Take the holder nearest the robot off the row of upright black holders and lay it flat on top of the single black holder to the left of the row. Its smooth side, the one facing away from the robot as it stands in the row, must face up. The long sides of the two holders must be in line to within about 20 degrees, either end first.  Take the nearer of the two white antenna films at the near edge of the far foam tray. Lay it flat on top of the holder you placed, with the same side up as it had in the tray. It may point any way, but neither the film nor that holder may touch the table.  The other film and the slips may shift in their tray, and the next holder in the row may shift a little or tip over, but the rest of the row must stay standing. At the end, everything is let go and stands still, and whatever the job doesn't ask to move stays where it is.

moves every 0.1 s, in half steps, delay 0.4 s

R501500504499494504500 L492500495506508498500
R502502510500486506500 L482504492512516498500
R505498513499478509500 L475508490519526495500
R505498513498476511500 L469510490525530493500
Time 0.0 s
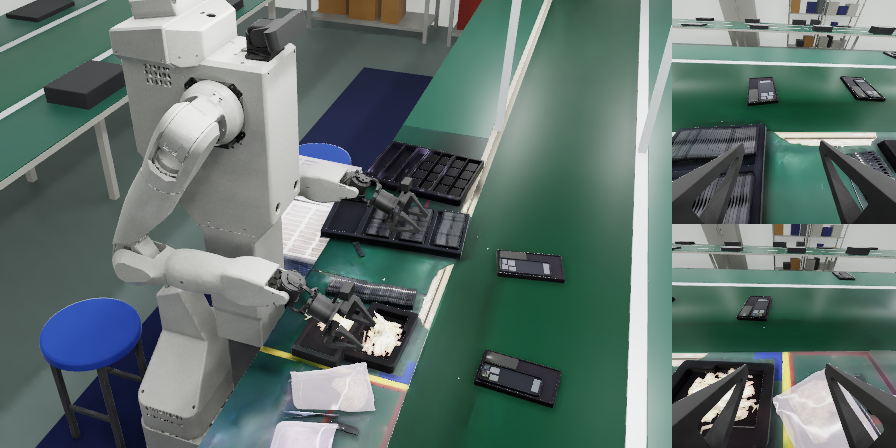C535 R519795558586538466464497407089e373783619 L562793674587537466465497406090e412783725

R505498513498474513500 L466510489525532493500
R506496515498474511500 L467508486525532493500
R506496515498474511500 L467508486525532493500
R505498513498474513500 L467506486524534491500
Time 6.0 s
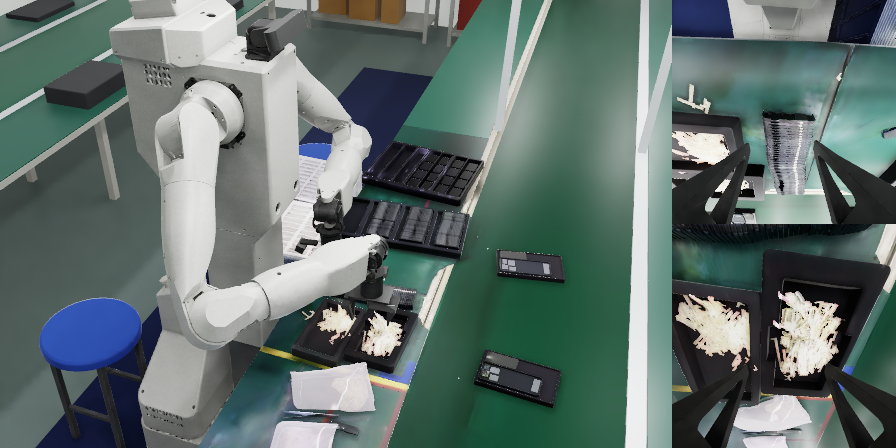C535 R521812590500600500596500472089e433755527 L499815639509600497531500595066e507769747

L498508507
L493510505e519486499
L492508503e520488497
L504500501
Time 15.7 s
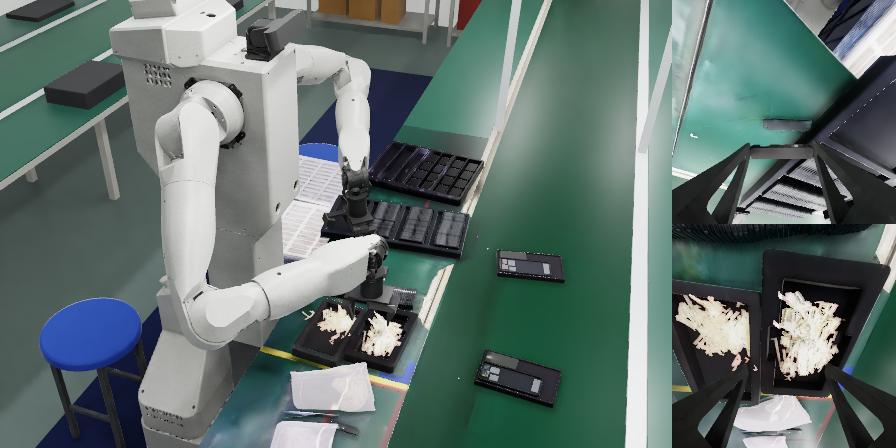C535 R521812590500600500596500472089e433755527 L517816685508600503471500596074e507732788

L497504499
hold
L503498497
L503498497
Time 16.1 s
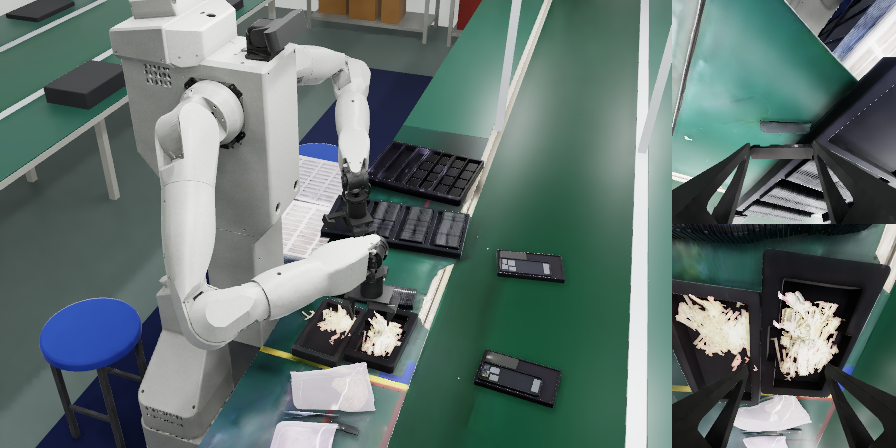C535 R521812590500600500596500472089e433755527 L517817686507600503470499595074e507732788

L503498497
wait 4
L497512497
L492522496
L492524495
L488520496
L492514496
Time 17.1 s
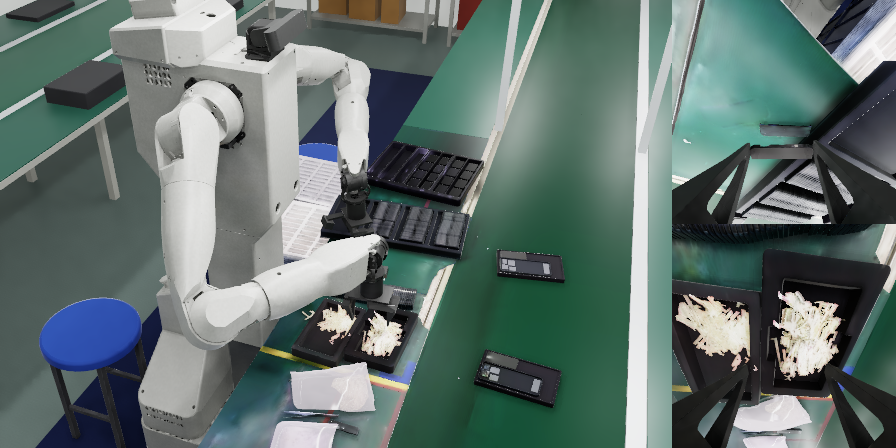C535 R521812590500600500596500472089e433755527 L516818685508600503470500595074e507733788

L497514497
L496516501
L496516501
L496512501
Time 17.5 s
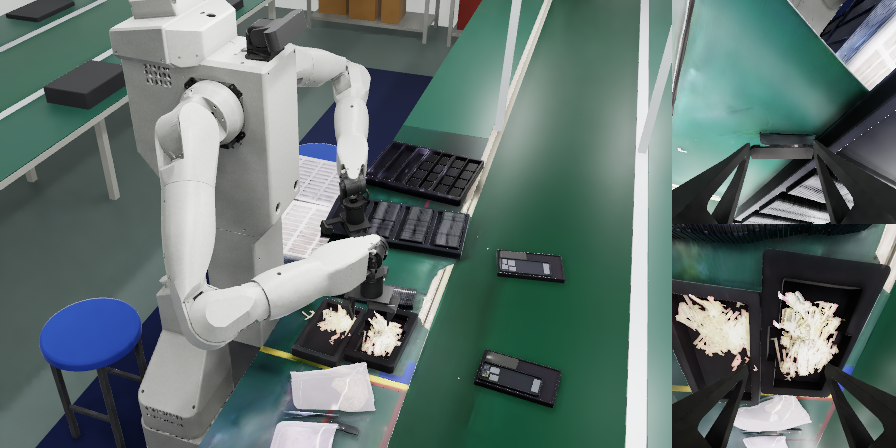C535 R521812590500600500596500472089e433755527 L515821684508600503470500595074e507735786

L497510499
L498506501
L496504501
hold
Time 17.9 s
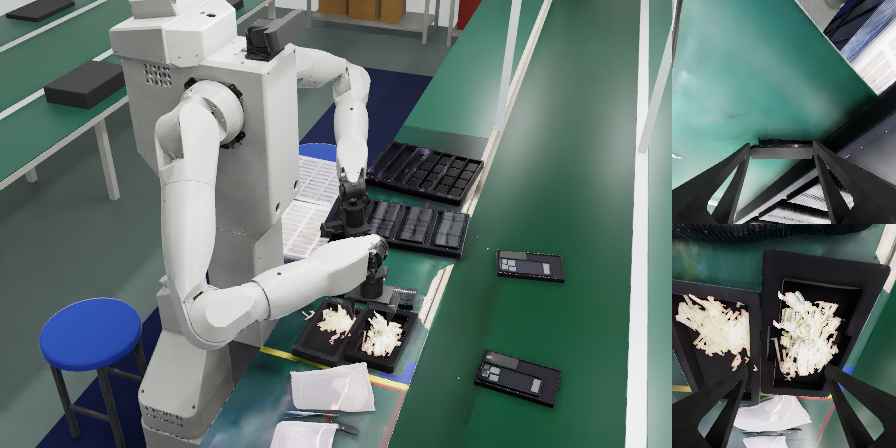C535 R521812590500600500596500472089e433755527 L515824684508600503470500595074e506736786

hold
R497502503501502502460 L498500501500500500514
R495504504504502505460 L498502501500500500510
R494506507505502507460 L498480501500500500506
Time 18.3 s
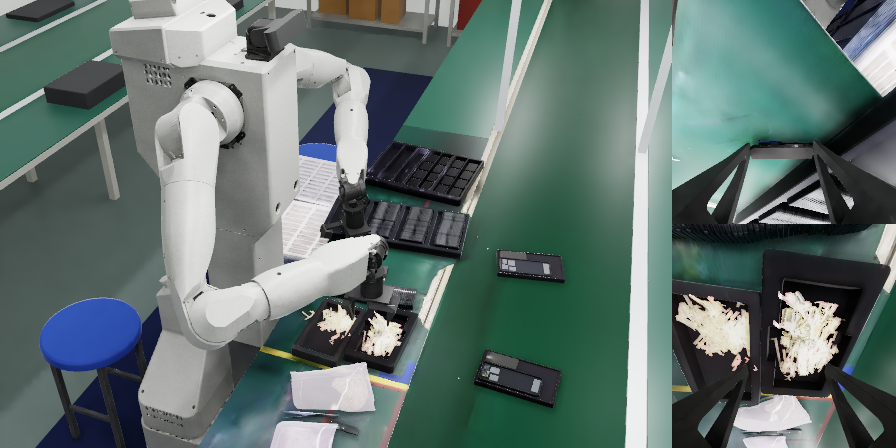C535 R521812590500600500596500472089e433755527 L515825684508600503470500595074e506736785

R490508508505502507460 L498460501
R493504509505500507469 L506438504
R493504509505500507486 L517426513499498498500
R498502505 L519446512
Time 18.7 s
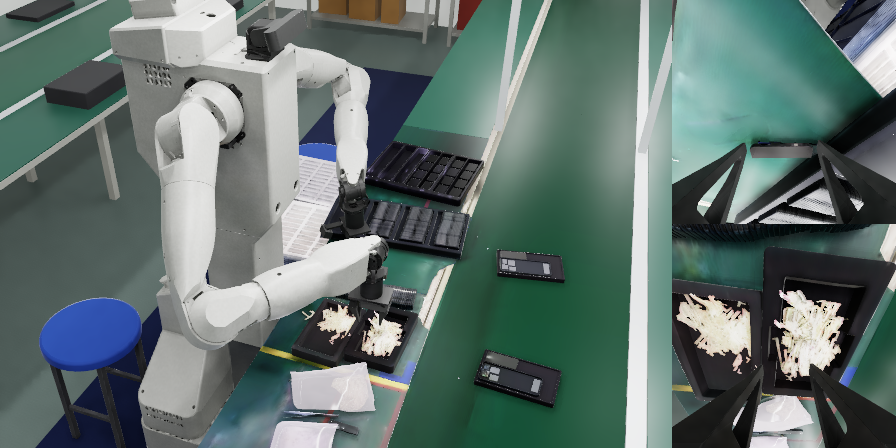C535 R520813589498600501596502471045e432756528 L515825684508600503470500595084e506736786

R498500507503502503505 L522460526499494503500
R496500508504502505500 L528462541498492507500
R496502508504500505500 L539456554498490505500
R499500504 L537468542500492500500
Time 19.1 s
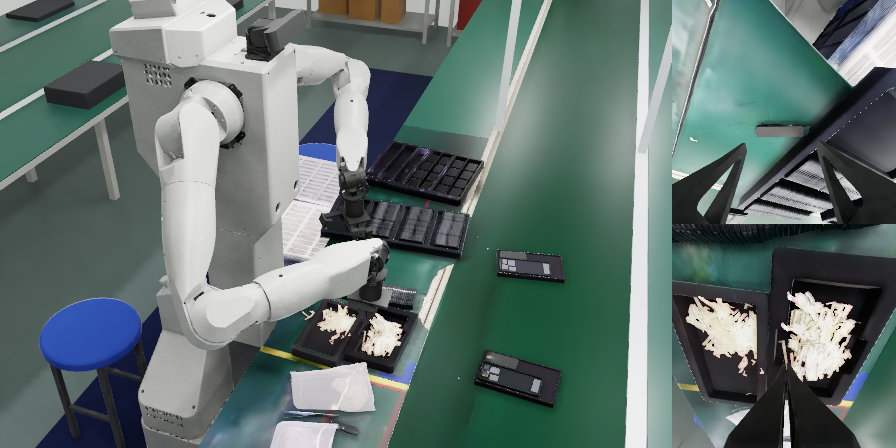C535 R519814590494600503595506471002e433756528 L516814685508600502470500595084e507731789

R498500505503500503500e508492493 L531470538499494503500
R496500506504502505500e508490493 L527466539496494506500
R499500503 L539458554498490505500
R504496499 L538468546502492499500
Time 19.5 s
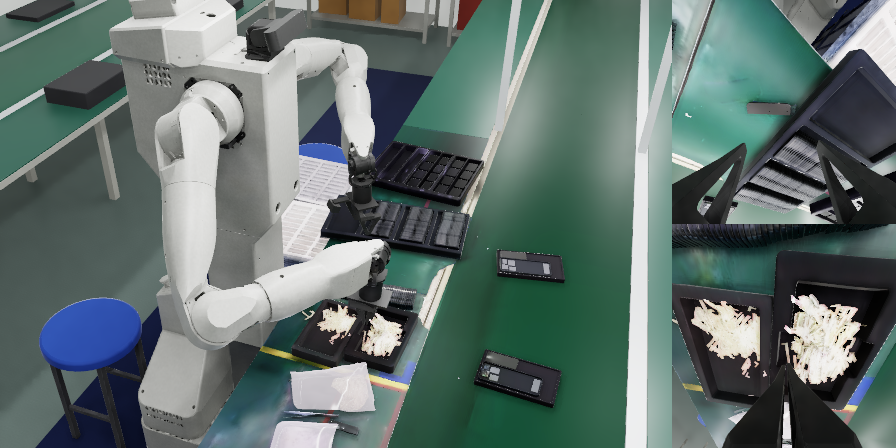C535 R518815591492600505595509471003e433756528 L519808691503600501465500594084e505722794

R504502499 L533470539499494503500
R504508499 L529466538496494506500
R503512501 L541458553498490505500
R503506501 L540468545502492499500
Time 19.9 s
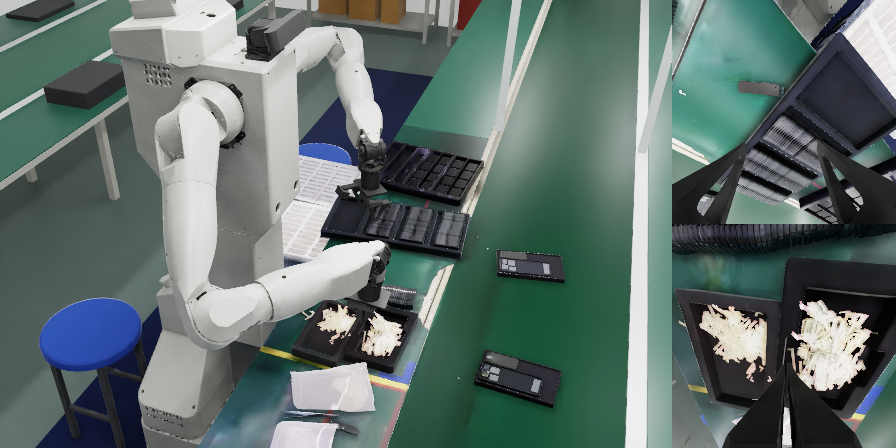C535 R517816593489599507595513471003e434756528 L526801701500600500460500592084e501710800

R499508503e505494496 L535470538501492502500
R501510502e506496498 L530466540496492506500
R498510501 L535462549496492506500
R502504499 L539468548502492499500
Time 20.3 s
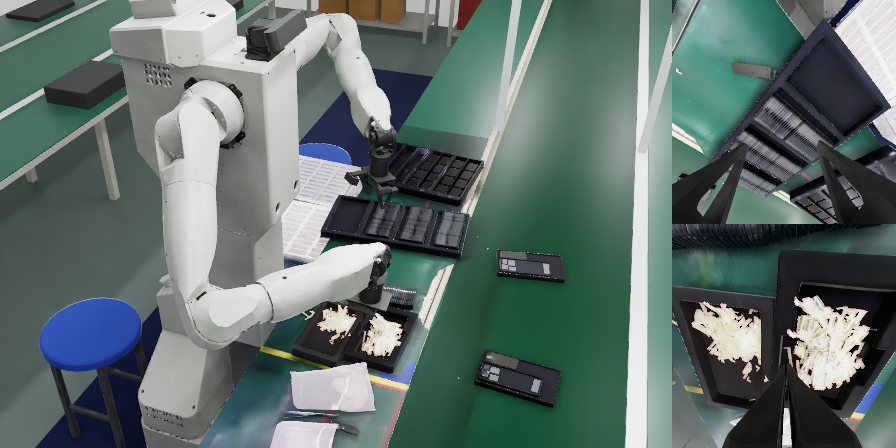C535 R517817592489599506595512470003e434756528 L531795709496600498455500590084e497701804

R502504499 L529474534
R504504499 L518478521
R504504499 L516480522
R503504501 L519480523
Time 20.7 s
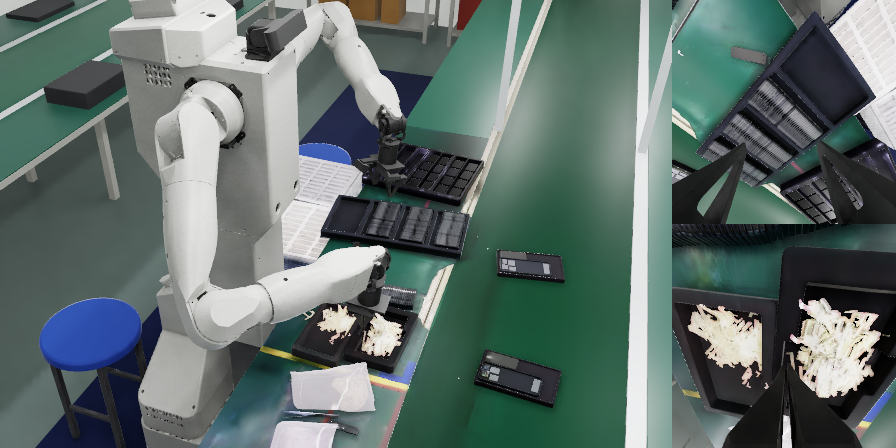C535 R517819593489599507595513470003e434756528 L537789717492600496451500587084e493693807

R501504504 L516486513
R501502504 L512488509
R501502502 L510490509
R501502502 L510488511
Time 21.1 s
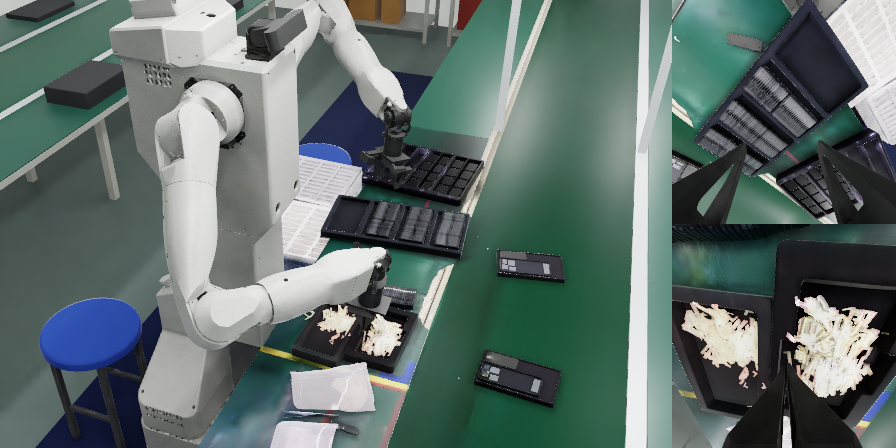C535 R517820592489599506595512470003e434756528 L540786721492600496451500587084e491689808

R501504502 L513488512
L510490509
L509490507
L507490506
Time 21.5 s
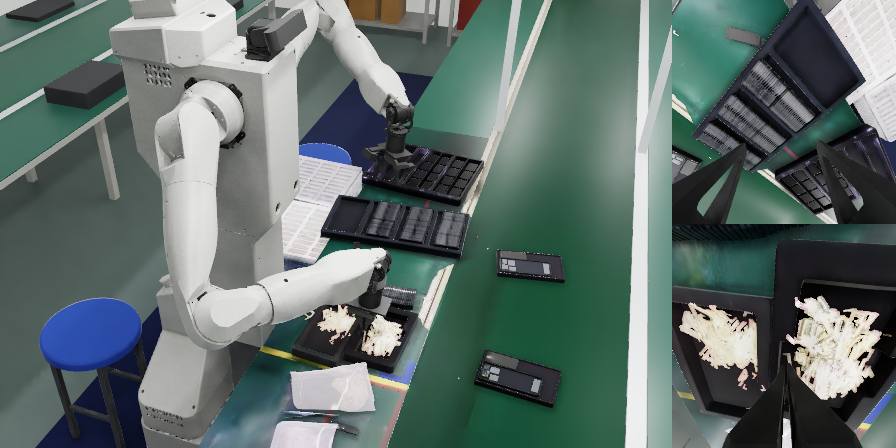C535 R517821592489599506595512470003e434756529 L541784723492600496451500587084e490687808

L508490505
L506494504e502488499
L504496501e504490499
L497502503
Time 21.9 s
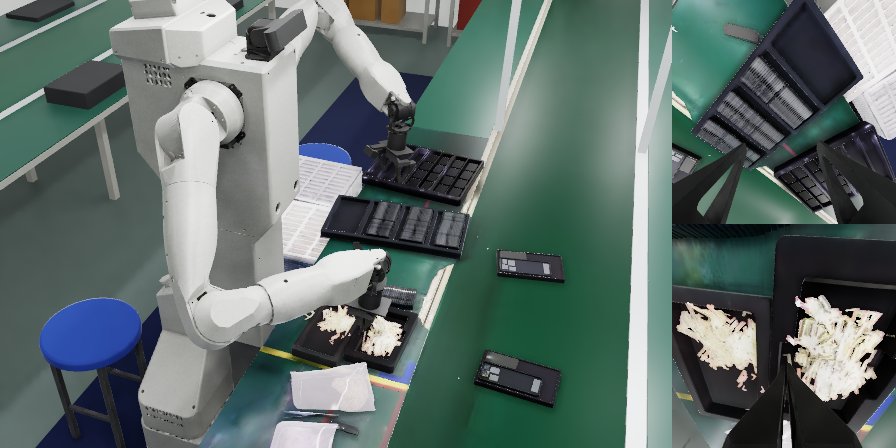C535 R517821592489599506595512470003e434757529 L542783724492600496451500587084e489686808

L489508504
L494502502
L504496499
L506494498
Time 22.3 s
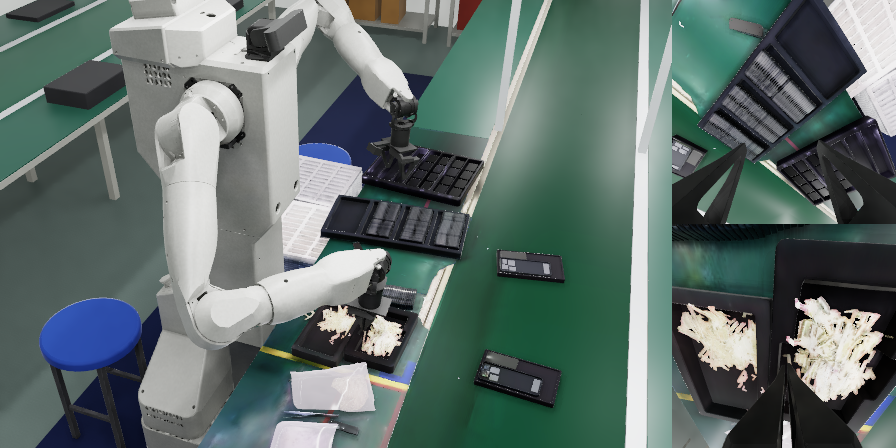C535 R517821592489599507595512470003e434757529 L545781725494600495451501587084e489685808

hold
hold
hold
R503502501
